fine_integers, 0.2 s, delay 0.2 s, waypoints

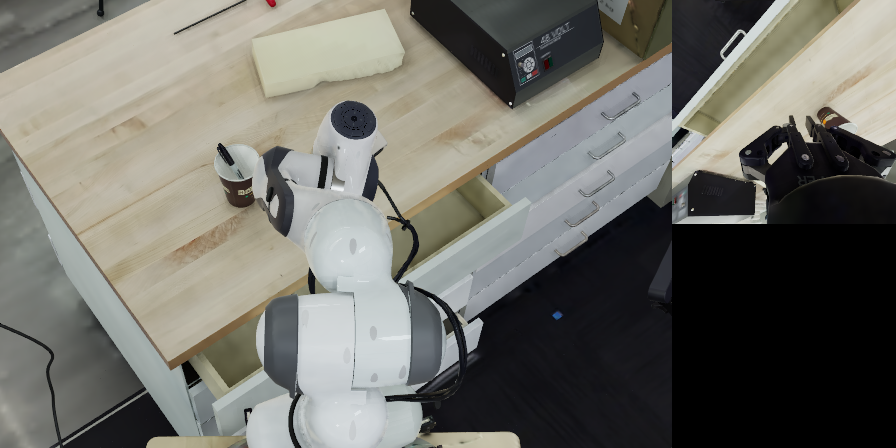R 471 28 331, 27 16 -95, 5 98 18, 25. Camera -568 3 1777, 56 0 -83, -1 -100 0
47068,2784,33136,1045,28636,2476,2512

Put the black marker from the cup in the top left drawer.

55208,14273,36601,-6297,27920,1970,3509
